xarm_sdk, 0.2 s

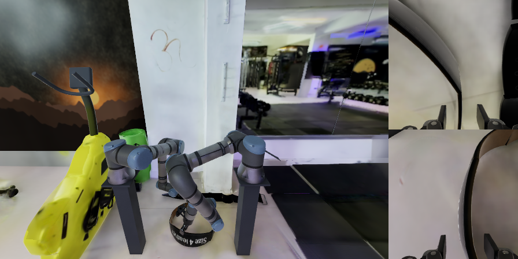R 27 36 144, 3 29 -96, 88 -46 -11, 48. L 369 -23 69, 0 -41 -91, 97 -21 9, 39. Camera -740 -78 1212, 94 2 -34, 2 -100 -2
right.set_servo_cartesian([26.9, 35.7, 144.5, -173.7, -15.6, 60.9])
right.set_gripper_position(468)
left.set_servo_cartesian([369.1, -23.0, 69.0, 174.1, 23.7, 75.3])
left.set_gripper_position(382)

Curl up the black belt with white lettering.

right.set_servo_cartesian([30.9, 34.9, 131.7, -173.7, -15.6, 63.4])
right.set_gripper_position(426)
left.set_servo_cartesian([369.1, -29.2, 53.0, 174.0, 23.6, 75.3])
left.set_gripper_position(372)
